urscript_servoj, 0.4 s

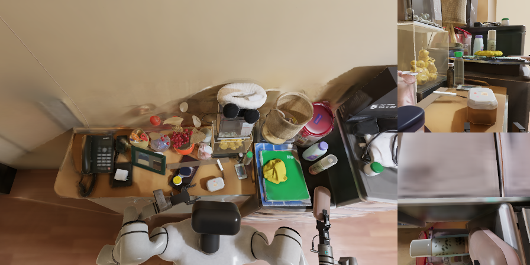R joints -38 93 -97 -32 6 -84 128, 135 -544 78, 98 -17 -14, -14 2 -99, 48. L joints 18 -106 113 71 53 65 -51, 219 63 34, 42 -89 -18, -90 -43 0, 64. Camera 23 34 1190, 42 2 -91, 5 -100 0
servoj([-0.6546, 1.6269, -1.6898, -0.5503, 0.1039, -1.4628, 2.2366]) # right
rq_move(64) # right
servoj([0.3154, -1.8558, 1.9691, 1.2455, 0.9325, 1.1361, -0.8960]) # left
rq_move(0) # left

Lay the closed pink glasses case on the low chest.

servoj([-0.6253, 1.6435, -1.6633, -0.4935, 0.0767, -1.4947, 2.2395]) # right
rq_move(238) # right
rq_move(2) # left
